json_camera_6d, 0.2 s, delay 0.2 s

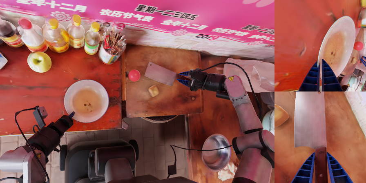R 243 -80 973, -71 -20 67, 34 -94 8, 28. L -293 105 779, 22 -42 88, 70 -56 -44, 4. Camera 863, 34 -10 -94
{"right": {"position": [0.243, -0.080, 0.973], "rotation": [-0.615, -0.279, -0.738, 0.335, -0.939, 0.075], "gripper": 0.028}, "left": {"position": [-0.293, 0.105, 0.779], "rotation": [-0.680, -0.714, -0.168, 0.700, -0.564, -0.439], "gripper": 0.004}}

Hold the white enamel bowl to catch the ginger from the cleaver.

{"right": {"position": [0.247, -0.073, 0.957], "rotation": [-0.703, -0.132, -0.699, 0.326, -0.933, -0.152], "gripper": 0.000}, "left": {"position": [-0.282, 0.100, 0.753], "rotation": [-0.676, -0.716, -0.175, 0.703, -0.555, -0.445], "gripper": 0.000}}
